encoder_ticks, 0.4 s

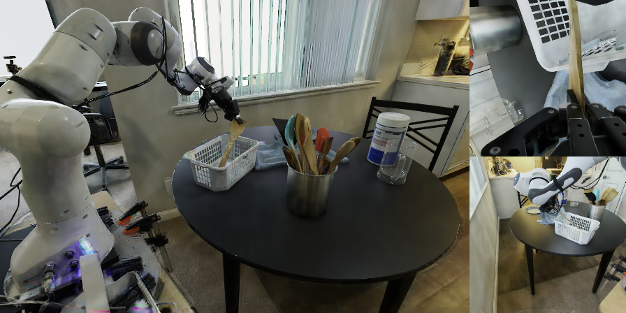R joints 26 49 1 -68 -45 90 49, 676 123 171, 1 -78 -62, 16 62 -77, 4. Camera 15 -583 492, 59 67 -45, 74 -67 -2
2341,2610,2059,1271,1533,3071,2601,4

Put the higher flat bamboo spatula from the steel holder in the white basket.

2341,2630,2055,1281,1533,3079,2622,0
